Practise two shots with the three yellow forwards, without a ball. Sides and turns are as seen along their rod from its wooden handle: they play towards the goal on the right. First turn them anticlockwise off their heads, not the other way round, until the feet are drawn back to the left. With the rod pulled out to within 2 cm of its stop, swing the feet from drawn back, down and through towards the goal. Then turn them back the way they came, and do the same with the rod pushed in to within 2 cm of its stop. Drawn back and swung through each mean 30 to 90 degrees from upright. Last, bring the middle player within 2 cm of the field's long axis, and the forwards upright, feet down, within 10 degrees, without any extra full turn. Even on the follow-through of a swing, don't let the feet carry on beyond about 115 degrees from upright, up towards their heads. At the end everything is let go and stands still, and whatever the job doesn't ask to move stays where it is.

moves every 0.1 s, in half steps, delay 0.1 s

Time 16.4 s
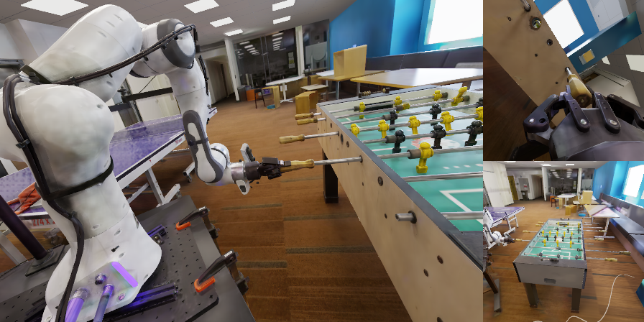C524 R530587418598495483487417446037e445476398

R487502504505502511490
R487502504505502511490
R487502504503502510490
R487502504503502510540
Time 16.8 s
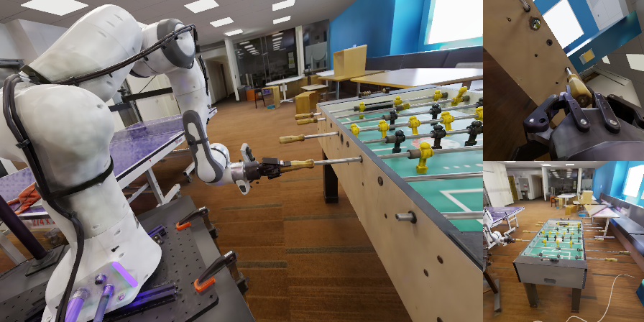C524 R530587418598495483487417445037e445476398

R487502504503502510540
R485502504503502510540
R490496499501502506540
R483490494499504504534
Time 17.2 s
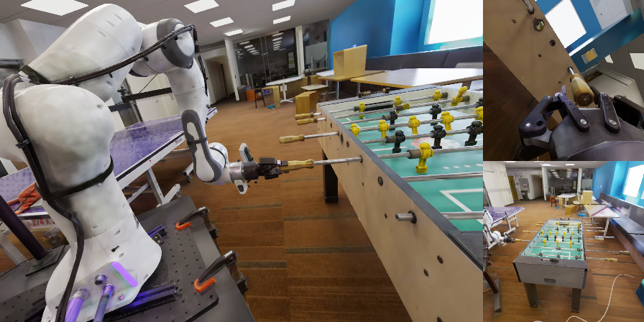C524 R527589421599499484490418444063e444475398

R473492488499504504525
R440494494497504504515
R411496499498504502506
R390492507
